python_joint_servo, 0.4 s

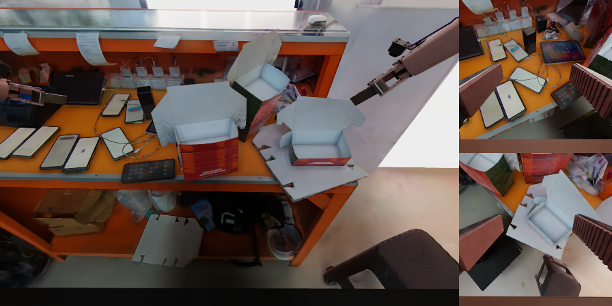R joints -24 53 100 -100 71 134 0, 504 -300 308, 38 38 -84, 71 -71 0, 81. L joints -20 -3 -3 -125 -85 56 -31, 539 444 282, 71 -32 -62, -41 -91 0, 81. Torso joints 81. Base. Head 0 46. Camera 58 0 576, 70 0 -72, 0 -100 0
right.servo_j([-0.419, 0.920, 1.743, -1.747, 1.231, 2.331, -0.003])
right.gripper.move(0.081)
left.servo_j([-0.352, -0.048, -0.050, -2.190, -1.482, 0.979, -0.544])
left.gripper.move(0.081)
torso.move(0.081)
base.move(0.000, 0.000, 0.000)
head.move(0.000, 0.797)

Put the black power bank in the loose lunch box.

base.move(0.020, -0.005, 0.000)
